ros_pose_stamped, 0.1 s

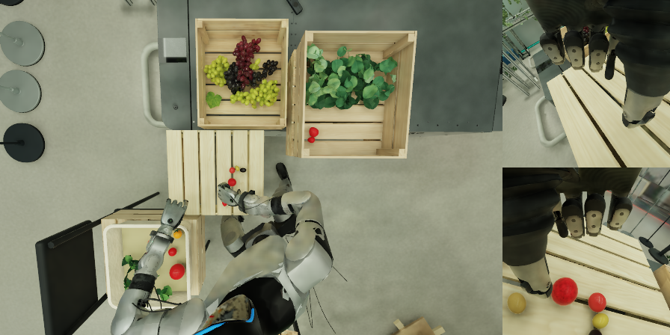R 161 1 193, 1 0 -100, 56 83 0, 62, tips -14 54 143, -12 138 145, -20 81 88, -31 82 80, -48 89 77. L 212 189 253, -7 10 -99, 59 -80 -12, 53, tips 3 60 144, 2 129 144, 11 84 89, 24 88 82, 39 94 78. Camera 252 -172 987, -8 6 -99, -56 -83 0
right_pose: {position: {x: 0.1611, y: 0.0008, z: 0.1932}, orientation: {x: 0.291, y: 0.957, z: 0.001, w: 0.004}}
right_gripper: {position: 0.0622}
right_thumb: {thumb_x: -0.0144, thumb_y: 0.0539, thumb_z: 0.1431}
right_index: {index_x: -0.0123, index_y: 0.1376, index_z: 0.1452}
right_middle: {middle_x: -0.0199, middle_y: 0.0808, middle_z: 0.0883}
right_ring: {ring_x: -0.0309, ring_y: 0.0825, ring_z: 0.0803}
right_little: {little_x: -0.0481, little_y: 0.0893, little_z: 0.0766}
left_pose: {position: {x: 0.2125, y: 0.1890, z: 0.2529}, orientation: {x: -0.949, y: -0.310, z: 0.017, w: 0.059}}
left_gripper: {position: 0.0532}
left_thumb: {thumb_x: 0.0027, thumb_y: 0.0597, thumb_z: 0.1439}
left_index: {index_x: 0.0018, index_y: 0.1290, index_z: 0.1441}
left_middle: {middle_x: 0.0107, middle_y: 0.0843, middle_z: 0.0893}
left_ring: {ring_x: 0.0240, ring_y: 0.0875, ring_z: 0.0824}
left_little: {little_x: 0.0393, little_y: 0.0943, little_z: 0.0784}

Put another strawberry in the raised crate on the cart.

right_pose: {position: {x: 0.1784, y: -0.0143, z: 0.1652}, orientation: {x: 0.296, y: 0.955, z: -0.002, w: 0.000}}
right_gripper: {position: 0.0650}
right_thumb: {thumb_x: -0.0145, thumb_y: 0.0541, thumb_z: 0.1431}
right_index: {index_x: -0.0125, index_y: 0.1374, index_z: 0.1452}
right_ring: {ring_x: -0.0310, ring_y: 0.0824, ring_z: 0.0804}
left_pose: {position: {x: 0.2125, y: 0.1888, z: 0.2529}, orientation: {x: -0.949, y: -0.309, z: 0.017, w: 0.058}}
left_gripper: {position: 0.0568}
left_thumb: {thumb_x: 0.0029, thumb_y: 0.0601, thumb_z: 0.1439}
left_index: {index_x: 0.0020, index_y: 0.1285, index_z: 0.1440}
